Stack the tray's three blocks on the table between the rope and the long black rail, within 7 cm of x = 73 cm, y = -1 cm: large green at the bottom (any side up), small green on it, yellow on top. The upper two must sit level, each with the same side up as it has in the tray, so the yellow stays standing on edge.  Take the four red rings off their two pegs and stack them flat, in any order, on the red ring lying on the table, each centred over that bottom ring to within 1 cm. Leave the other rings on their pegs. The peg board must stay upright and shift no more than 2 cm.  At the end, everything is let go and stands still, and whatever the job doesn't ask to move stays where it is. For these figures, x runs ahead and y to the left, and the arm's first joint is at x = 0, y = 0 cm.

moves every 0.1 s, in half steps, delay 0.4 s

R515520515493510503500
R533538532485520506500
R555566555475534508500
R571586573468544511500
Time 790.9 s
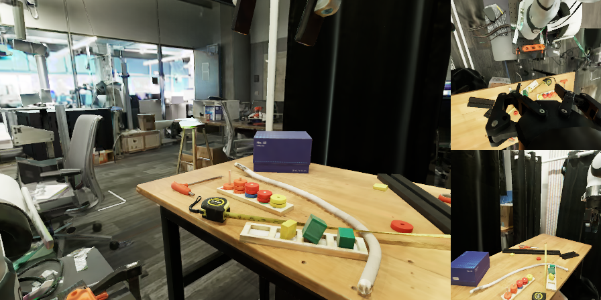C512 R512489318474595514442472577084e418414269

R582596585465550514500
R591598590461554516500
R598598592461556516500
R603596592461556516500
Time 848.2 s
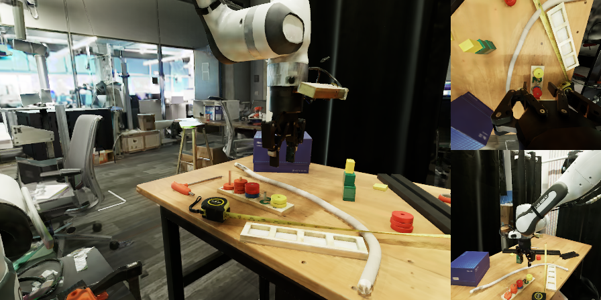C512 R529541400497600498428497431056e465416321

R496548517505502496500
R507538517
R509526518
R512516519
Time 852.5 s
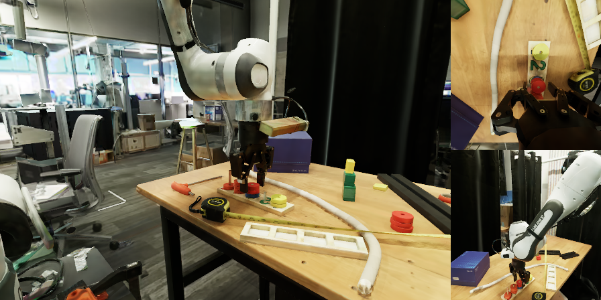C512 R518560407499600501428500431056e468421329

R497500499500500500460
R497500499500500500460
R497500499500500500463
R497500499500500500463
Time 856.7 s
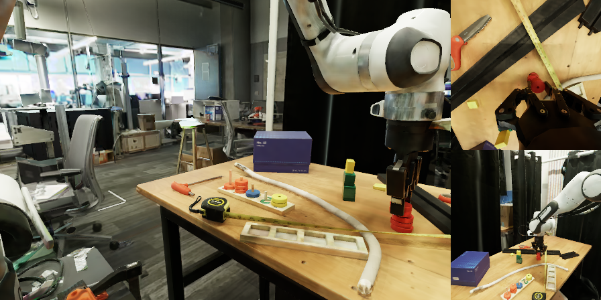C512 R586557368501600498428499431037e493433321

R505502502
hold
hold
R494498502
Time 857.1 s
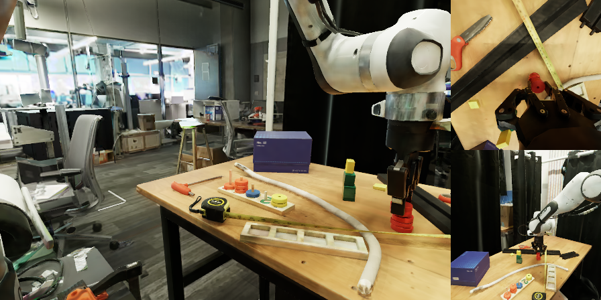C512 R588557369501600500427500431037e493434322

R494498500
R496498500
R497498499
hold
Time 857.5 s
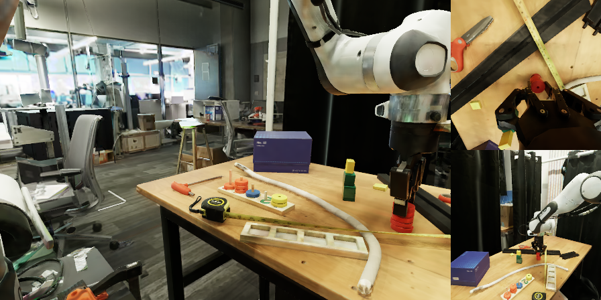C512 R588557369500600500427500431037e494435321

hold
hold
R499498498500500500519
R499498498500500500519
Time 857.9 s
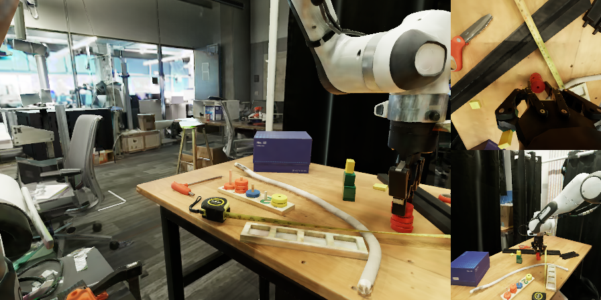C512 R588557369499600500427500431037e494435321

R497498499500500500519
R497498499500500500512
hold
hold
hold
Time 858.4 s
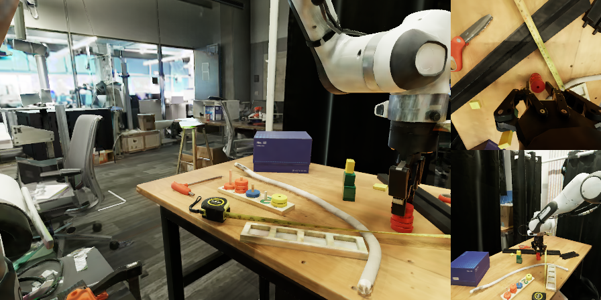C512 R588557369499600500427500431052e494435321

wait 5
R495490498
R492482497
R492470497
R491462495
R491448495
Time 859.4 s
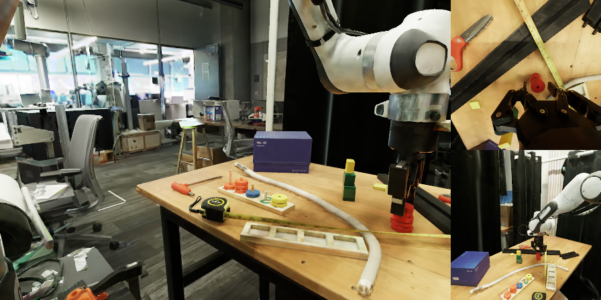C512 R588557369499600500427500431056e494435321

R491438495
R494428496
R494422496
R497430497
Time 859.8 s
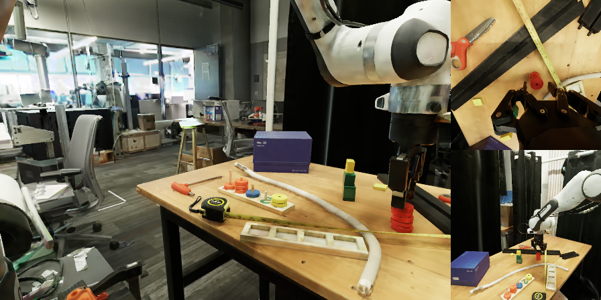C512 R588553369499600500427500431056e492433321

R498438496
R501462497
R504484498
R504500500
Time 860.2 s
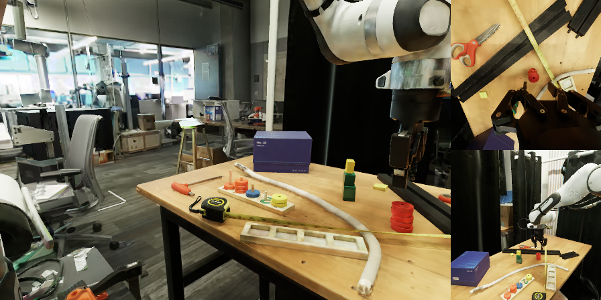C512 R587542369499600500427500431056e489429319

R506506500
R506506500
R506506500
R506506500
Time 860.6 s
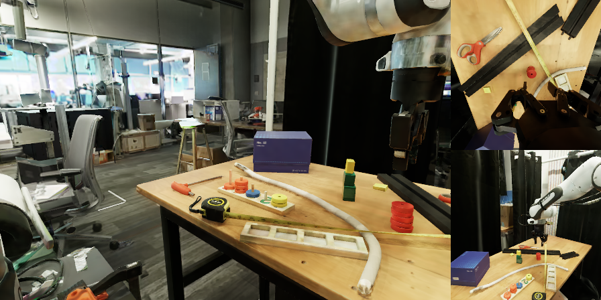C512 R586535369499600501428500431056e486426317

R506506500
R506506500
R507506501
R507504501
R507502501
R507500501
R504498500
hold
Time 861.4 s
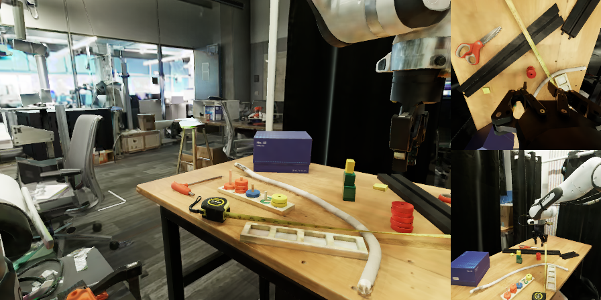C512 R586536369499600500428499431056e486426317

hold
hold
hold
hold
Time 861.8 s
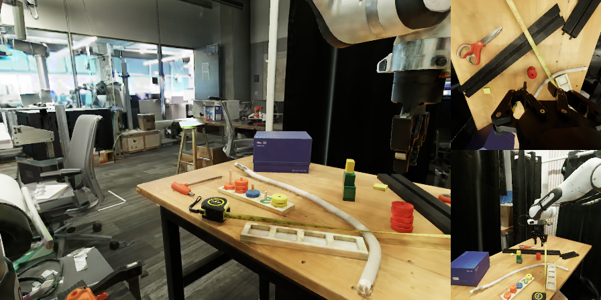C512 R587536369499600501428500431056e487427318

hold
hold
hold
hold
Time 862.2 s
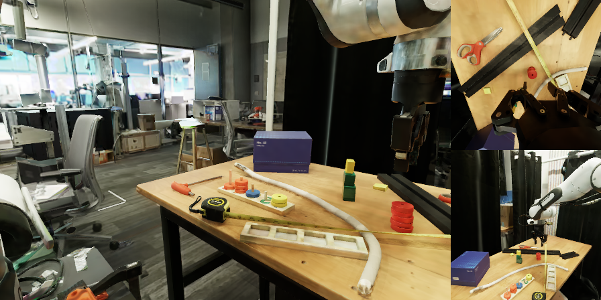C512 R587536369499600500428500431056e487427318

hold
hold
hold
hold
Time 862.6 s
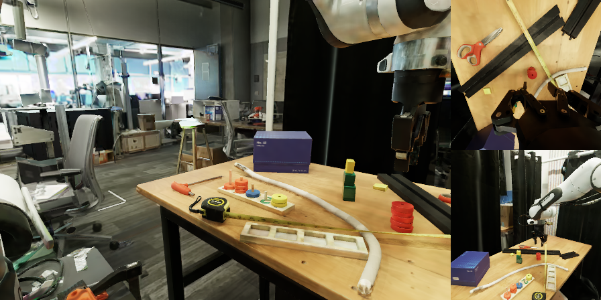C512 R587536369499600500427500431056e487427318

hold
hold
hold
hold
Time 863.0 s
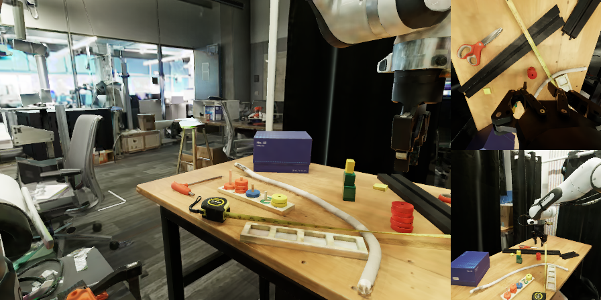C512 R587536369499600500427500431056e487427318

done
